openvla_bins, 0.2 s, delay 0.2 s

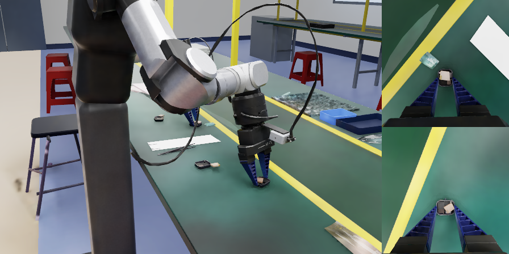R 191 143 1023, 24 97 10, -71 24 -67, 44. L 15 -19 1466, 30 94 18, -45 30 -84, 36. Camera 501, 0 -94 -34

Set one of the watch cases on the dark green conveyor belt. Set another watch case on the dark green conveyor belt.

129 120 126 128 128 128 90 129 120 125 128 128 128 73
